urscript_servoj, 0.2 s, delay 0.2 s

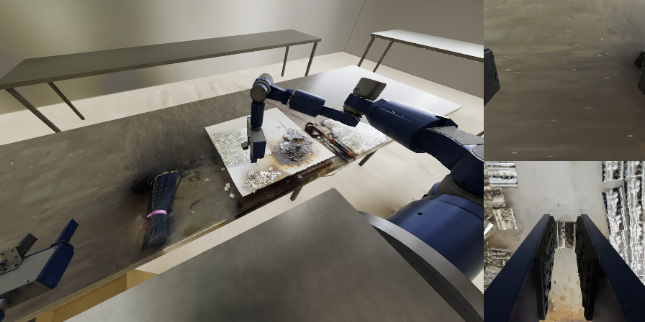R joints -16 63 22 -77 73 101 -26, 505 -271 66, -1 0 -100, 95 -31 0, 12. L joints -71 -12 166 -153 76 83 -104, 450 398 135, 93 0 -36, -1 -100 -1, 86. Torso joints 557. Base. Head -25 50. Camera 114 -28 594, 58 -28 -76, -42 -91 0
servoj([-0.2804, 1.1019, 0.3779, -1.3486, 1.2697, 1.7557, -0.4542]) # right
rq_move(218) # right
servoj([-1.2330, -0.2115, 2.8902, -2.6641, 1.3223, 1.4490, -1.8083]) # left
rq_move(0) # left
set_torso([0.557])
set_base([0.000, 0.000, 0.0000])
set_head([-0.4353, 0.8707])

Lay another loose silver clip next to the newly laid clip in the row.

servoj([-0.2750, 1.1705, 0.3774, -1.2829, 1.2520, 1.7442, -0.5620]) # right
rq_move(236) # right
set_base([0.000, 0.000, 0.0001])
set_head([-0.4346, 0.8680])
